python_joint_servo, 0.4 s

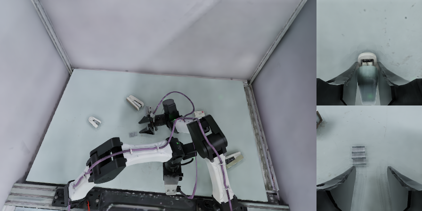R joints 30 133 76 25 -67 -33, 357 75 38, -17 96 -22, 98 19 5, 49. L joints -68 127 97 -60 12 108, 164 -94 25, -19 -8 -98, -10 99 -6, 27. Camera -84 -28 938, 54 2 -84, 7 -100 2
right.servo_j([0.531, 2.328, 1.319, 0.430, -1.162, -0.580])
right.gripper.move(0.049)
left.servo_j([-1.179, 2.219, 1.688, -1.055, 0.202, 1.876])
left.gripper.move(0.027)

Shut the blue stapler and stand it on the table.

right.servo_j([0.544, 2.334, 1.319, 0.399, -1.196, -0.586])
right.gripper.move(0.050)
left.servo_j([-1.177, 2.229, 1.693, -1.059, 0.207, 1.876])
left.gripper.move(0.017)
